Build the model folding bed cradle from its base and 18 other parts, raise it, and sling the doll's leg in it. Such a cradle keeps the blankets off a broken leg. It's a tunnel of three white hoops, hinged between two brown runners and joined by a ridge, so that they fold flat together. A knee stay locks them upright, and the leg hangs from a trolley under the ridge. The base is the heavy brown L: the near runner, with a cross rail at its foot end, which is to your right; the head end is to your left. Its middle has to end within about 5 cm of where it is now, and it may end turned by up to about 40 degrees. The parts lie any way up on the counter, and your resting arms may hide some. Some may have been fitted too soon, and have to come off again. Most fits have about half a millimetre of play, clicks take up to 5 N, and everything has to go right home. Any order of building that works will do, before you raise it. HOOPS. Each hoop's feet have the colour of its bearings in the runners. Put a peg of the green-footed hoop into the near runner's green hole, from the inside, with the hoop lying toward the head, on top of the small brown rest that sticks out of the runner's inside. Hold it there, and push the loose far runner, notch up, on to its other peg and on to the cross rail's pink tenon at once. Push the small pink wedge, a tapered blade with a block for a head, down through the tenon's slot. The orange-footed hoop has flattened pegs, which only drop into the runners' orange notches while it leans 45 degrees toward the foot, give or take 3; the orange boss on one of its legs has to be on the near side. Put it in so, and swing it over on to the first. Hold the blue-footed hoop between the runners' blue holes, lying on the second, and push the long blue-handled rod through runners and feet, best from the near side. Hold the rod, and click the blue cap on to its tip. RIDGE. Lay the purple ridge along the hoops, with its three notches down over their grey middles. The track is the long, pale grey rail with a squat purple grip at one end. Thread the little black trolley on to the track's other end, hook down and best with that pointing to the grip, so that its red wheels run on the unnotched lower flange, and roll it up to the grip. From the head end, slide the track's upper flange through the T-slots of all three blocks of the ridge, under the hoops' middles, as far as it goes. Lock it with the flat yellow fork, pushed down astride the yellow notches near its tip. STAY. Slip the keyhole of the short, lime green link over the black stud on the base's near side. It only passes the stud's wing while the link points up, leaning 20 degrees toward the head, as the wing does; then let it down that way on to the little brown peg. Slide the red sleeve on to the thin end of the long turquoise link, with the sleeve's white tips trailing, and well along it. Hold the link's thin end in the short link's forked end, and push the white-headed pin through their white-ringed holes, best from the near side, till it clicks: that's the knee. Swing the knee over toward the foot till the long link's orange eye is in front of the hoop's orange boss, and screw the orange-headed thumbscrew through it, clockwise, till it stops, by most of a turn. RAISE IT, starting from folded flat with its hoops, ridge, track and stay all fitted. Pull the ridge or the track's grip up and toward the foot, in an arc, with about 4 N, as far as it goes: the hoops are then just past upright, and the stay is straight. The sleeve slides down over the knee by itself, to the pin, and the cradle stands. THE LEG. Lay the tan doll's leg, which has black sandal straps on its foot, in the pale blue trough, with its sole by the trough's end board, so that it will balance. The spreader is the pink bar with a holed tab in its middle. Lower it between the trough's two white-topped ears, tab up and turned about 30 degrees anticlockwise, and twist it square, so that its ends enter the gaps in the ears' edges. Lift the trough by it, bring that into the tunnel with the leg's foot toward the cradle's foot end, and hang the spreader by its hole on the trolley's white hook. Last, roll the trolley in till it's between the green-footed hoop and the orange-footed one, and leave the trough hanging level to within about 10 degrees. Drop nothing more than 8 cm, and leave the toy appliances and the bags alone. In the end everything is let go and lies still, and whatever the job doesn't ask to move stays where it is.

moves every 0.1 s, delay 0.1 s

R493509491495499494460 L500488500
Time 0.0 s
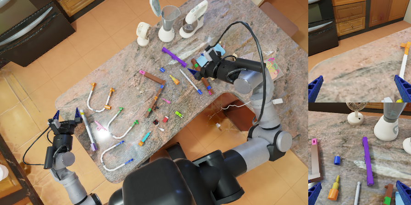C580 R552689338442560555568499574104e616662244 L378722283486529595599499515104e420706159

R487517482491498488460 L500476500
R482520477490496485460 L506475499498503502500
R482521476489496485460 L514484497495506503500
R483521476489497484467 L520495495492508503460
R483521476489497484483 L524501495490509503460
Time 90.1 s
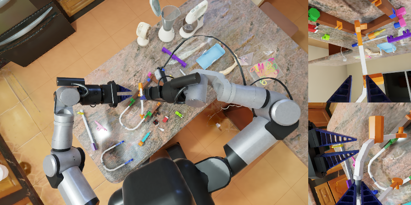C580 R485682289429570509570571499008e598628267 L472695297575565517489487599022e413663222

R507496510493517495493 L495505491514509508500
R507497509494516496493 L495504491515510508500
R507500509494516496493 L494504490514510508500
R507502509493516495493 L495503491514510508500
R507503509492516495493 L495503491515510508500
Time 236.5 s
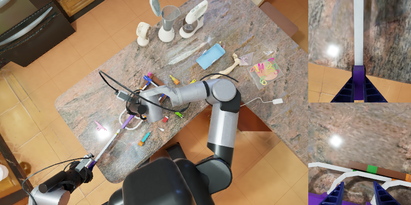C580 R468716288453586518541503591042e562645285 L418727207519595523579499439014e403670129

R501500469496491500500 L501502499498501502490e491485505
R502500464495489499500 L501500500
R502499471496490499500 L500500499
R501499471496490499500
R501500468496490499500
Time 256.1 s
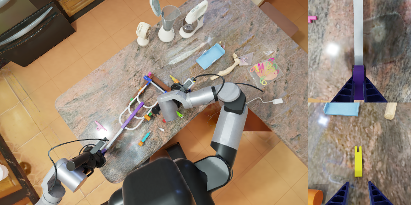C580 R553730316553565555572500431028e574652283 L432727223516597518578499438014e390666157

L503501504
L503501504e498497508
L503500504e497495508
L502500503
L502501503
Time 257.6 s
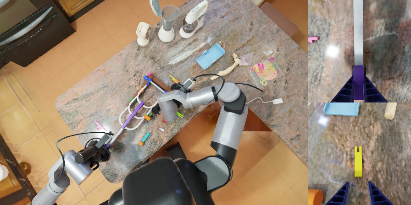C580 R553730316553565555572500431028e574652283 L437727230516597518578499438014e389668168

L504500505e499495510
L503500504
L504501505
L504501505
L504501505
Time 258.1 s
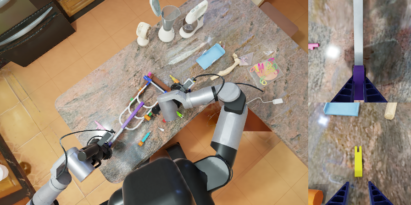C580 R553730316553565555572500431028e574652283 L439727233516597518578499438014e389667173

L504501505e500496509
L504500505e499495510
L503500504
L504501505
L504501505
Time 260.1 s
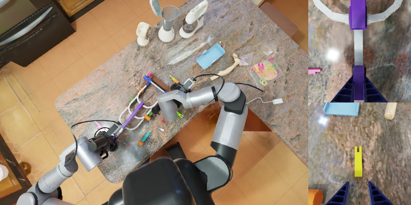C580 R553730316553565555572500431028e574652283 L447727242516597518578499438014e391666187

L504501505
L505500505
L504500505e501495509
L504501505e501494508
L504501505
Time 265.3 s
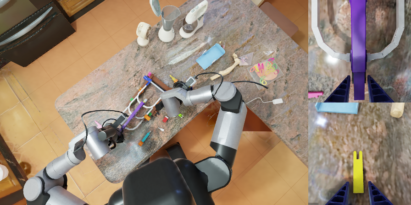C580 R558739321554564555572500430028e572651283 L454727252516597518578498438027e396666199

R499501500501500500472
R500500500500500500485
R501500500500500500488
R501500500500500500488
R500500500500500500488
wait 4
R500487500 L498488498
R499474500 L496476496
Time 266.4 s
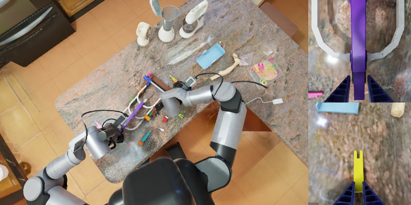C580 R558738321554564555572499430013e573649283 L454726251516597517578498438027e396665199

R488474498496499505490 L498473501500499498500
R478482493491499509490 L500477504499498497500
R473486492489499511490 L504487512497495493500
R471487492488499512490 L508494518495493490500e503497507
R469487492487499513490 L512498521493492486500e505502509
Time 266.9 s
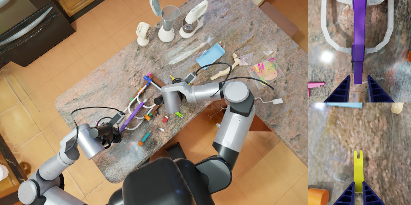C580 R550730317545577545573498431013e576642282 L455718252523596515581490442027e395662200

R468486492487500514490 L512498523493491485500
R468486492487500514490 L512498524493490485500
R469486493487500513490 L512498522492491486500
R469486493487500512490 L512498522492491486500
R470487493488500513490 L511498522493491486500
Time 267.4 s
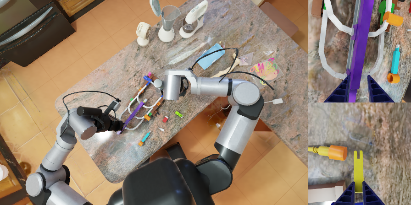C580 R535724311525594523574497433013e578637281 L461718262545589506582462457027e399665205

R469487492488499513490 L511497523494491486500
R470487491487500512490 L512498522493491486500
R470488491486500512490 L512498522493491486500
R470488491486500513490 L512498523493491486500
R470488491487500513490 L512498523492491486500
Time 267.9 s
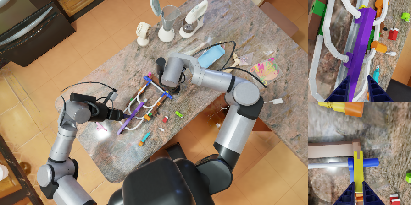C580 R519718306503600499576497435013e576637282 L467717273564577504575438476027e405670211

R470489491487500512490 L512497523492491486500
R470489490486500512490 L510497522493491486500
R471488490486500512490 L510497521494492487500
R470487490486500512490 L506498512496495492500
R469487490485500513490e483518505 L502497505499498497500
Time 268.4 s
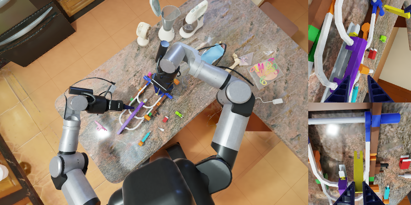C580 R502711299479594472577498436013e570642284 L473717283580560505560420495027e413673217

R471488490486500513490e482519504 L500497502
R472489490487500512490 L501498501
R475491491488499510490 L501498501
R479493493489499509490
R488496497494501505490
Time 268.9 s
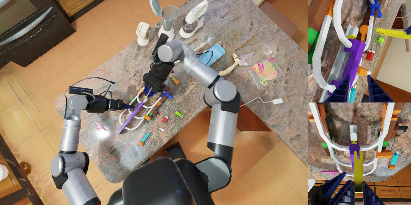C580 R489706294462579451579500438013e562649285 L473716283580560506560420495027e413674218

R495505499
R498511499
R499513499
R499511499
R499509500
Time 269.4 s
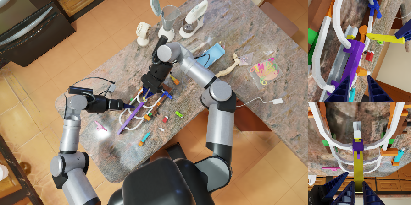C580 R487709294460577451578500437013e560652285 L473716283580559506560420495027e413674218

R500508500
R500508500
R500508500
R499507500
R500506500
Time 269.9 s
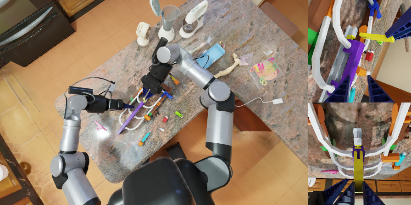C580 R487713294460577451578500437013e560654285 L473716283580559506560420495027e413674218

R500504500
hold
hold
hold
R498502498499499500490
R496503497
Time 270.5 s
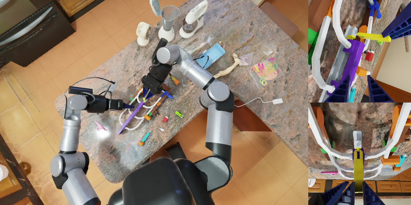C580 R487714294460577450578500437013e560655285 L473716283580559506560420495027e413674218

R497502497
R497501497501499500490
R496502496
R498502496
R500501498
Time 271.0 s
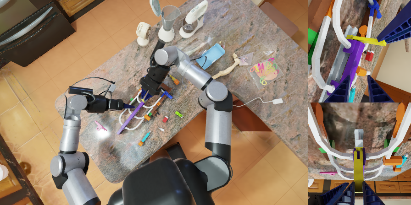C580 R485715292461577450579500439013e559655285 L473716283580559506560420495027e413674218

hold
hold
hold
hold
R501500500
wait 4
R500502500
R500503500
R500503500
R499503500
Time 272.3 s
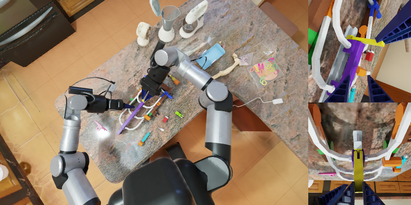C580 R486716292461577450579500438013e559656285 L473716283580559506560420495027e413674218

R499503500
R499504500
R499504501
R499504501
R500503500
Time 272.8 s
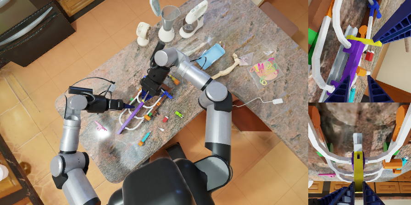C580 R486717292461577450579500438013e559656285 L473716283580559506560420495027e413674218

R500503500
R499503500
R499504501
R499504501
R500504501
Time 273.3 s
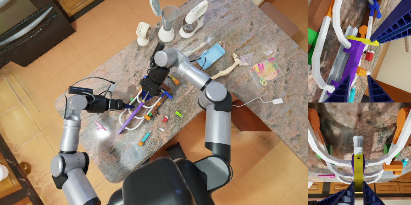C580 R486719292461577450579500438013e558657285 L473716283580559506560420495027e413674218

R500504500
R499504500
R499504500
R499504500
R499504501
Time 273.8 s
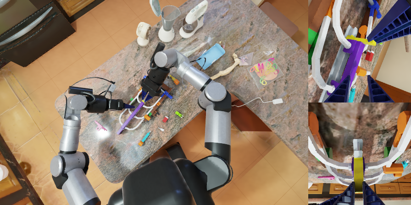C580 R486720292461577450579500438013e558658285 L473716283580559506560420495027e413674218

R499503501
R500503501
R500500500
hold
hold
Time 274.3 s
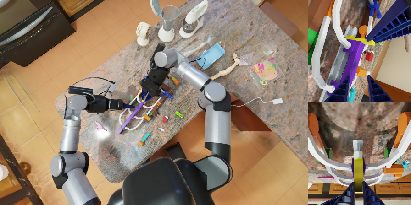C580 R486720292461577450579500438013e558658285 L473716283580559506560420495027e413674218

hold
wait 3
R500500500500500500514
R500500500500500500514
R500500500500500500512
hold
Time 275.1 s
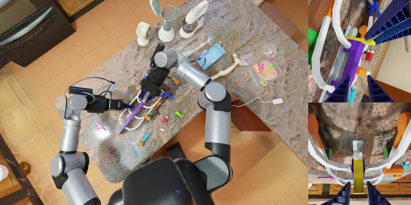C580 R486720292461577450579500438026e558657285 L473716283580559506560420495027e413674218

hold
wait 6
R505490507
R510480514
R513479513502497501500
R514485508503494501500
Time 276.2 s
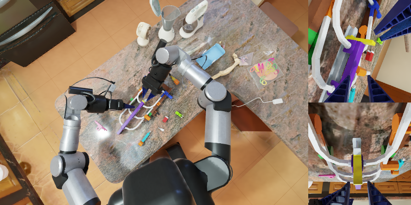C580 R489716295462578450580500439026e558656285 L473716283580559506560420495027e413674218

R516496500505489501500
R518502495507485501500
R520505490507483501500
R520506490507483501500
R521507490507482501500
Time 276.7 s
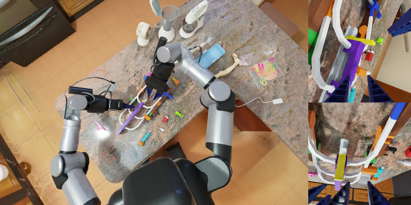C580 R497715293472582450591507460026e560652285 L473716283580559506560420495027e413674218

R522507490507482500500
R521507490507483500500e513489499
R521507489507482501500e514488499
R520506490508482501500
R520506491508483501500
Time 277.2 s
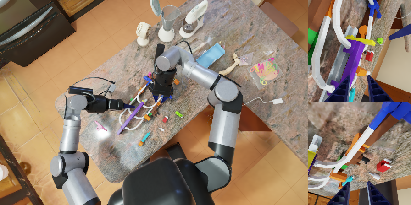C580 R508718288486588455599512492026e566649285 L473716283580559506560420495027e413674218

R520506490507483501500
R521507490507483501500
R520507490507482501500
R520506490507482501500
R520506489507483501500
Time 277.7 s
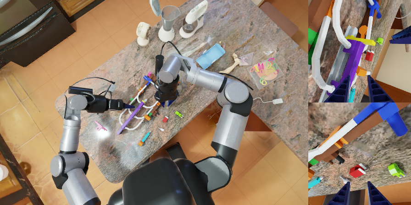C580 R518721284496594465596513524026e574646283 L473716283580559506560420495027e413674218

R520507490507483501500
R520507489507482501500
R520506489507482501500
R520506489507482501500
R520507490507483501500
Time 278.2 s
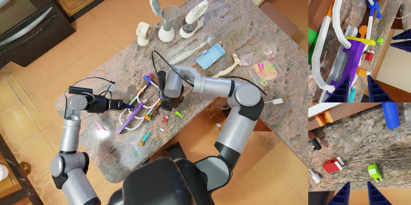C580 R528724280503598478583509554026e582643280 L473716283580559506560420495027e413674218

R512504493504490500500
R511504493503491500500
R512504494505489501500
R513504493504489501500
R507502495502494500500
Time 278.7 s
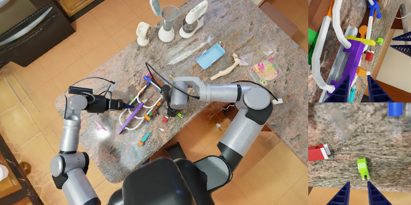C580 R535726276506599488570504571026e588641277 L473716283580559506560420495027e413674218

R506502497502496500500
R507503497502495500500
R508503496502494500500
R506502496502494500500
R506502497502495500500
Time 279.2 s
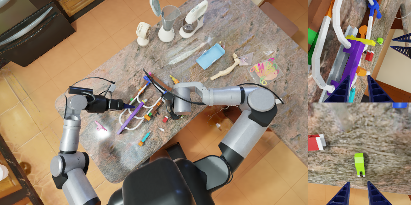C580 R538727275506600493563502578026e591639275 L473716283580559506560420495027e413674218

R506503497502495500500
R506502497501496500500
R503501498
hold
hold
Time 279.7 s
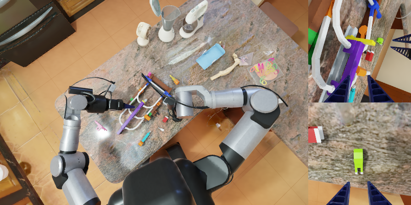C580 R540728274506600496558500581026e593639274 L473716283580559506560420495027e413674218

hold
R501511500
R501519499
R502519497
R501515498
R501512499
R501510499
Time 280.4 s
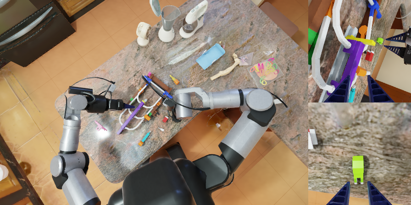C580 R540735274506600496558500582026e592642275 L473716283580559506560420495027e413674218

R501508500
R500507500
R500507500
R500507499
R500507499
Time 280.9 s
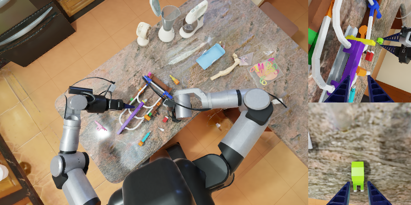C580 R540739274506600496558500582026e592644275 L473716283580559506560420495027e413674218

R500505500
R500502500
hold
R500501500500499500474
R500501500500499500474
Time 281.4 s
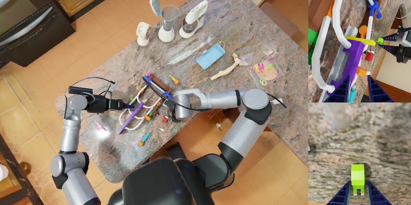C580 R540740274506600496558500582020e592645275 L473716283580559506560420495027e413674218

R500500500500500500487
R500500499500500500487
R500500499500500500487
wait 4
R500489500
R500478500
R502479512501502501490
R505486520501505501490
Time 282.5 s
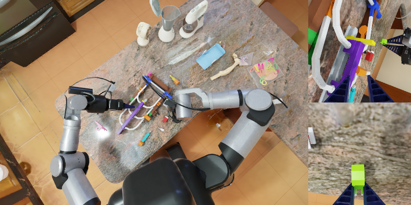C580 R541736273506600495558500582014e592643274 L473716283580559506560420495027e413674218

R509493529501509500490
R510497534501510500490
R508498526500508500490
R508499525500508500490
R510499531500509500490
